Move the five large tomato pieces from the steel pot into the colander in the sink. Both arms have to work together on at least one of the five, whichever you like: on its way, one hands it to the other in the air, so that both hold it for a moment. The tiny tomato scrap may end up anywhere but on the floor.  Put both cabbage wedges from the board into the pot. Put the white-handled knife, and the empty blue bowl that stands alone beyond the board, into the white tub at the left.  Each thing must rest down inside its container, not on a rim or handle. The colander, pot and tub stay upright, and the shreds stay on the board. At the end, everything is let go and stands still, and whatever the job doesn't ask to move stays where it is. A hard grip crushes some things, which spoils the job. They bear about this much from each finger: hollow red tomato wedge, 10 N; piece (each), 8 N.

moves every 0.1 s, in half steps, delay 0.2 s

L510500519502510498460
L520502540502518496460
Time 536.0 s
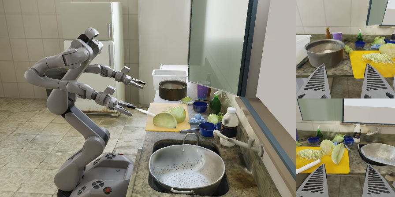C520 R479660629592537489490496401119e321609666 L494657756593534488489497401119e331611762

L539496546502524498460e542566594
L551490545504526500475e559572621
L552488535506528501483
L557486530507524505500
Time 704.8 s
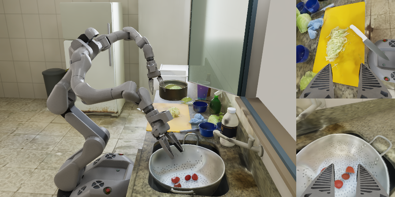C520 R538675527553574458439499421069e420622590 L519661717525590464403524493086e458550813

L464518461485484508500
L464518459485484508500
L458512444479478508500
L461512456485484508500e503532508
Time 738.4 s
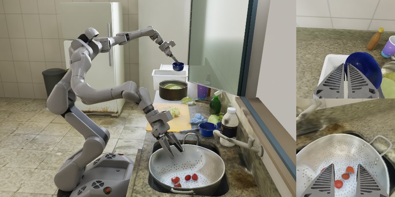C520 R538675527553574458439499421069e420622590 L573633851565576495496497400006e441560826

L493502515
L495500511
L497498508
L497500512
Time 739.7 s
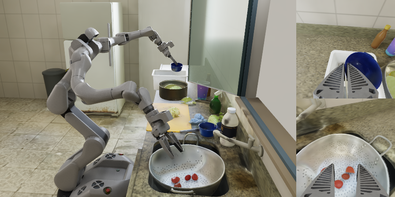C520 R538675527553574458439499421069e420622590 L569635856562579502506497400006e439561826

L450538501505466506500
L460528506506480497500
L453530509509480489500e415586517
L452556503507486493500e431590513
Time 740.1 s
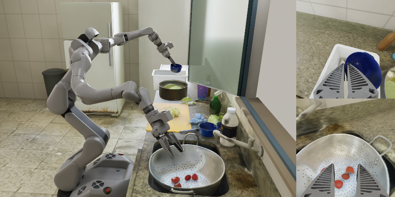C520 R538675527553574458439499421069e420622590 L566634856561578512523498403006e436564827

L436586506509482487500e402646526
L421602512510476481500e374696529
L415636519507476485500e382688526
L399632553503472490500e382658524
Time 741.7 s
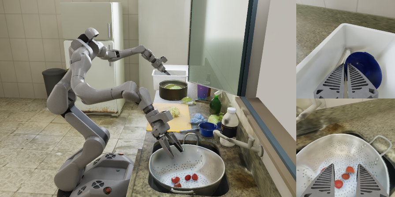C520 R538675527553574458439499421069e420622590 L557668856567570524534500406006e417599831

L498524500
L498518502
L498516502
L498516502
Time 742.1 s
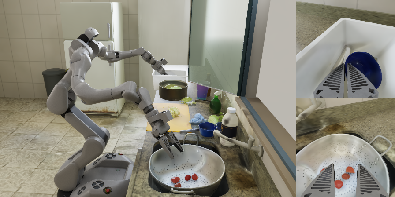C520 R538675527553574458439499421069e420622590 L557672856567571524534500406006e417601830

L498516502
L498516502
L498512502e502514496
L498508502e502512498
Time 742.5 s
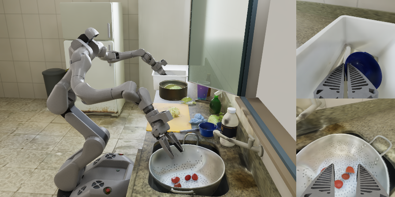C520 R538675527553574458439499421069e420622590 L557675856567571524534500406006e417602830

L498506498
L496506498
L496504498
L496504498
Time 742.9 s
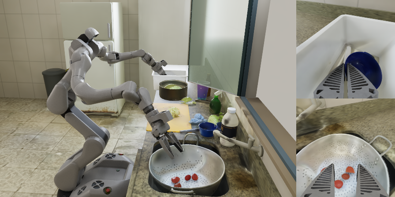C520 R538675527553574458439499421069e420622590 L557675857567570524534499406006e417603830

L496504498
L498504498
L498504498
L498504498500500502529
L498504498500500502529
L502496502500500500519
L504494502
L502496502
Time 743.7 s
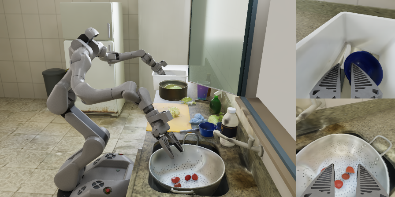C520 R538675527553574458439499421069e420622590 L556676856566571524534500406033e417603830

hold
hold
L494484497
L485468495
L475452492
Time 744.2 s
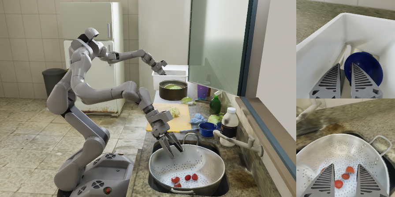C520 R538675527553574458439499421069e420622590 L556673856567571524534499406033e416602830

L469444487
L481432488
L493426491502502500500
L514408499504502496500
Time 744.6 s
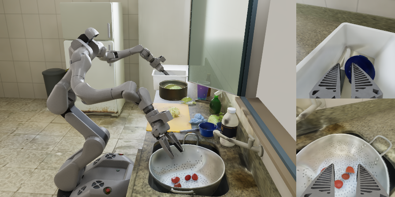C520 R538675527553574458439499421069e420622590 L552663855566571523534499406033e414600831

L526408499503502494500e517450504
L519440504e512462503
L507476507
L500498504
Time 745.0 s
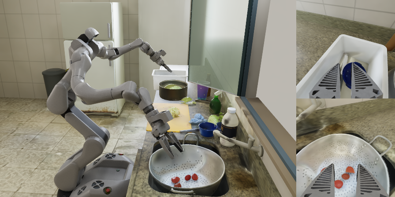C520 R538675527553574458439499421069e420622590 L555647854569569523533499405033e415595832

hold
hold
hold
hold
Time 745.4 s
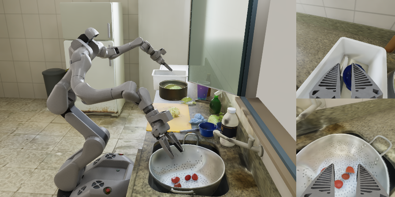C520 R538675527553574458439499421069e420622590 L555647854569569523533499406033e415593832

hold
hold
hold
hold
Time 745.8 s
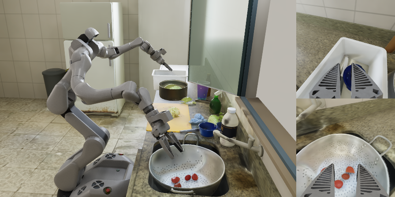C520 R538675527553574458439499421069e420622590 L555647854569569524533500406033e415593832

hold
hold
hold
hold
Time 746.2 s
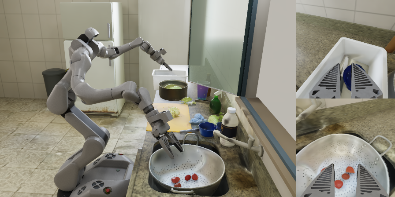C520 R538675527553574458439499421069e420622590 L555647854569569524533500406033e415593832

hold
hold
hold
hold
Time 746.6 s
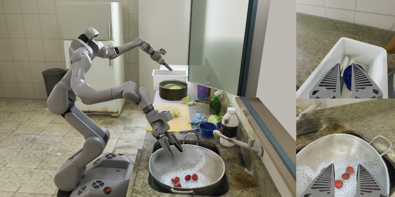C520 R538675527553574458439499421069e420622590 L555647854569569524533500406033e415593832

done
